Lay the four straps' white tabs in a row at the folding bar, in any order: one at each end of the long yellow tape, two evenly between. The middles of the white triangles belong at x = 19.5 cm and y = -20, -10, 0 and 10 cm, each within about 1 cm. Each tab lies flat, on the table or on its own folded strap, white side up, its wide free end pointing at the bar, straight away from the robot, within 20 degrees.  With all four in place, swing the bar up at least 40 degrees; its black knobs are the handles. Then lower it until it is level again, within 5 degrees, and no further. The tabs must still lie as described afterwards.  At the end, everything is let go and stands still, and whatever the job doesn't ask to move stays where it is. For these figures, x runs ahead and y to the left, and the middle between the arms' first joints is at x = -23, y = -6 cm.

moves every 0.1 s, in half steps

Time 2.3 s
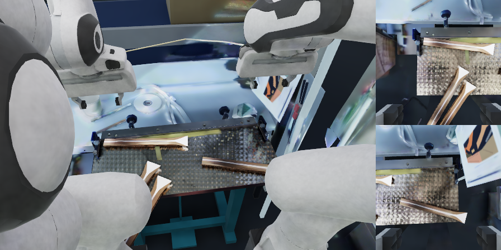C544 R559610402499600501599501512078e574526286 L445613384501600498599500515078e460525272

R523500492500506500500 L522512502500510500479
R545500484500514498500 L544524501500520502479
R572500472500522498500 L566538503500530502494
R589500461498526498500 L582550502500538500508
R590500451498526498500 L582554502500538500500
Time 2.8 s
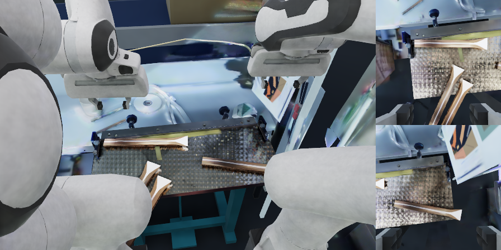C544 R568610401499600501600501503078e572526284 L454616384499600498600501502057e458524273

R590500447500528498500 L582558500500538498500
R589500445500528498500 L582558502498540498500
R587502445500528496500 L580556502498538498500
R587502445498528498500 L582556502498538498500
R587502445498528498500 L582556502498540498500
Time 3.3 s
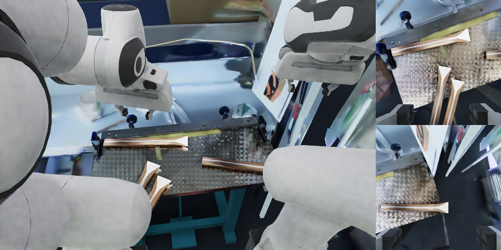C544 R586610394499600501599501486078e568530278 L468625385498600499598502479057e456522278

R584502446498528498500 L580556502498538496500
R586502449498528498500 L582558502498540496500
R586502449498528498500 L584560503498540496500
R580504450498528498500 L580558502498538498500
R572504454498524498500 L584558503496538498500
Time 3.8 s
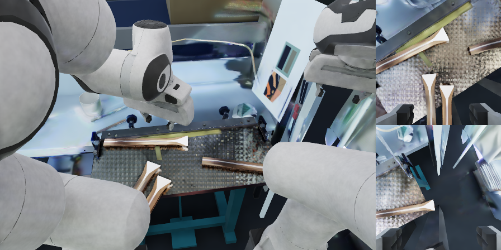C544 R602610388499600501595501469078e564531276 L483633385498600500590502457057e456520288

R562502457496522498500 L586558503496540498500
R551502464496518498500 L584554507496538498500
R532500472498512498500 L586556509496540498500
R518498481498508498500 L589558511496540498500
R507498489 L585556511496538498500
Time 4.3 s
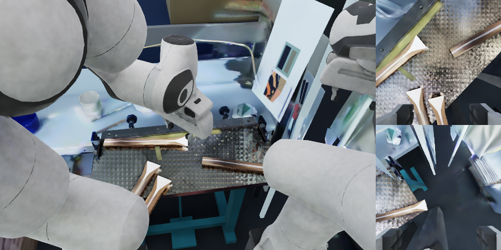C544 R610611384499600501592502461078e561531276 L497641385498600501578502437057e459519300

R503498490 L587558511496538498500
R503498490 L587558511496540498500
R503498490 L581556510496540500500
R501498490 L583558511498540500500
R499498492 L587560511498542500500
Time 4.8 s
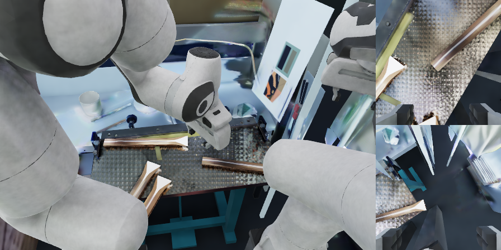C544 R610611383500600501591500459078e561531276 L512649386499600501562501421057e465520313

R498498494 L583558511498540500500
R498500496 L587560511496540500500
L589562511496542500500
L585560511496540500500
R498504500 L587562511496540498500
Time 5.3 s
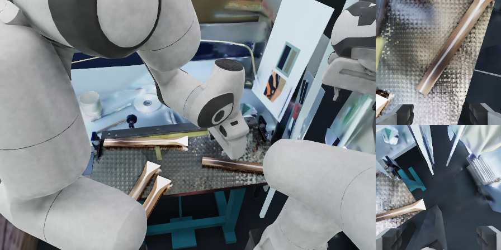C544 R611610382500600500591500459078e561532275 L527656386499600501542501409057e472524326

R498504500 L590564509498542498500
Re512500497 L586560509498540498500
Re512500497 L590562509498540498500
L592562509496542498500
R496498504 L585560511496540500500
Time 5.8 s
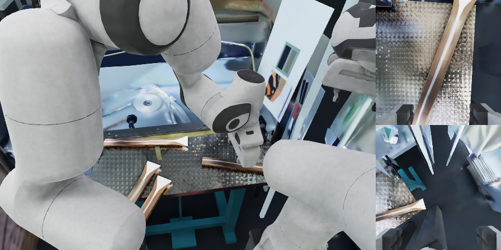C544 R610611382500600500591500459078e562532275 L541664387500600501519501402057e479530337

R498498502 L585560511496538500500
L579558510498536500500
L571554510498534500500
L561548509498530500500
L542538507498522500500
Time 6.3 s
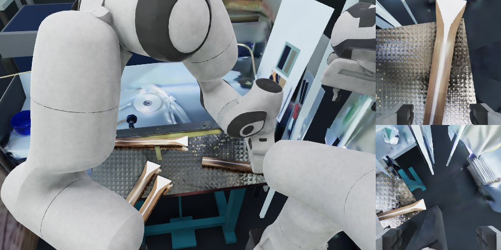C544 R610610382500600501591500459078e562532275 L554672387501600501500501400057e486537345

L533534509498518502500
L529530508498516502500
L528526506498516502500
L526526504498516502500
L522524504498514504500
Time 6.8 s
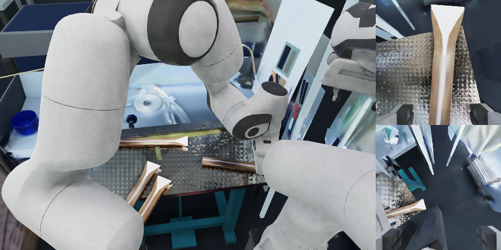C544 R610610382500600501591500459078e562532275 L559674388502600501493501400057e489541348

L520524502500514504500
L520524502500514504500
L518522503498512504500
L512520503498510504500
L506516504498508504500
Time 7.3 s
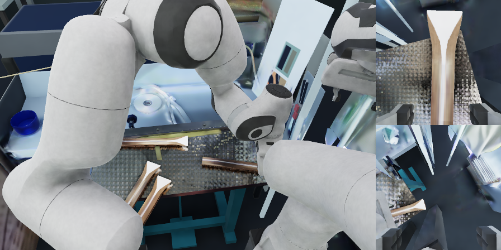C544 R610610382500600501591500459078e562532275 L562676388502600501489501401057e491543349

L504514504498506504500
L502512502500506504500
L502512502500506504500
L502512500
L502510500
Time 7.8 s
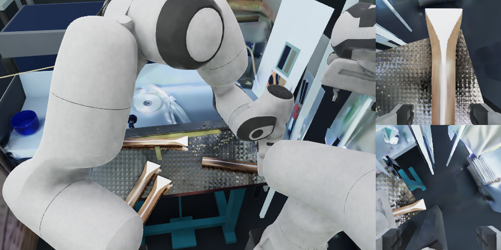C544 R610610382500600500591500459078e562532275 L562677388500600500487500401057e491544350

L500506502
hold
hold
hold
hold
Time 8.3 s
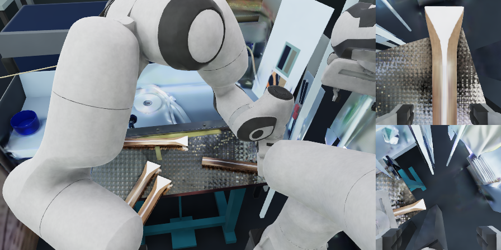C544 R610610382500600500591500459078e562532275 L562678389500600500486500401057e492544350

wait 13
L501508490
L503520482
L503528482
L503532486
L505538492
L504540496498494496500
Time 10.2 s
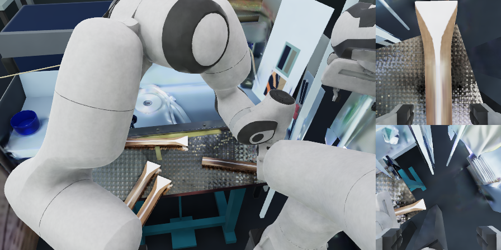C544 R610610382500600500591500459078e562532275 L562680387498600500484500401057e493545350

L506540498498494496500
L508538501498494496500
L510534501500494496500
L514530501500494496500
L516528501500494494500
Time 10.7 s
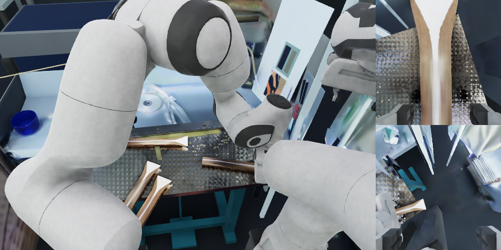C544 R610610382500600500591500459078e562532275 L561684386498600500484500401057e494547351

L516526501500496494500
L514524503500496496500
L514524503500494496500
L514522503500494496500
L514522503500494496500
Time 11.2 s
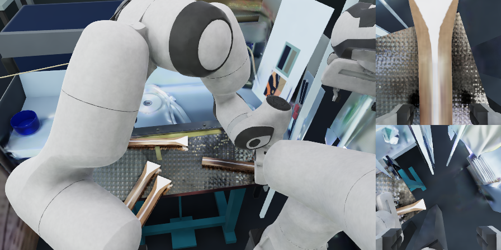C544 R610610382500600500591500459078e562532275 L561685386498600500484500401057e495548352

L514522503500496496500
L514522503500496496500
L514520503500494496500
L514518503500494494500
L514518503500494494500
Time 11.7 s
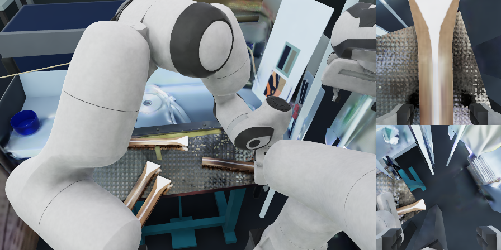C544 R610610382500600500591500459078e562532275 L561686386498600500485500401057e495548352

L514518501500496496500
L512516501
L510512501
L506506502
L504504500
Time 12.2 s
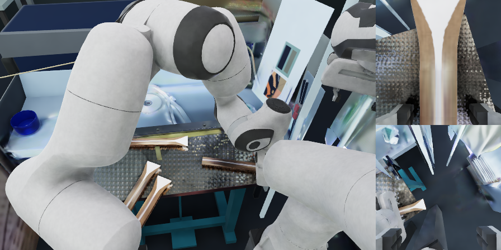C544 R610610382500600500591500459078e562532275 L563687387500600500486500401056e496550353

L502504500
L500504500
L500506500
L500508500
L500510500
L500510500
L500510500
L500510500
L500510500
L500510500
L500510500
L500510500
L500510500
L500500500
L500490500
L500490500
L500492500
L498496498
L498498498
L498498496
L498498498
L498498498
L498498498
L498498498
L498498498
L498498498
L498498498
L498498498498500500491
L498498498498500500491
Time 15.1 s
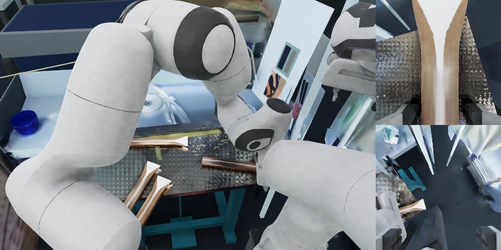C544 R610610382500600500591500459078e562532275 L563687387500600501486501401046e496550353

L498498498498500500483
L496498500498500500483
L496498500498500500483
L494498500498500500488
L494498500498500500491
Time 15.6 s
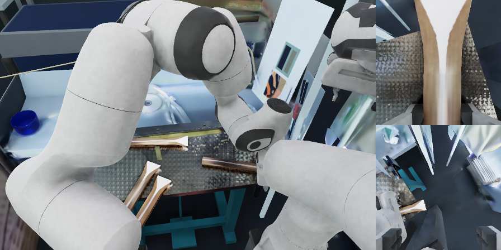C544 R610610382500600500591500459078e562532275 L563687387500600501486501401032e496550353

L494498500498500500491
L494498500
L494498500
L494498500
L496498498
L496498496
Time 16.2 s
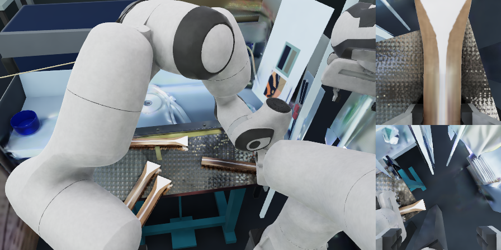C544 R610610382500600500591500459078e562532275 L563687387500600500487500401032e496550353

L496498496
L496498496
L498498496
L498498496
L498498496
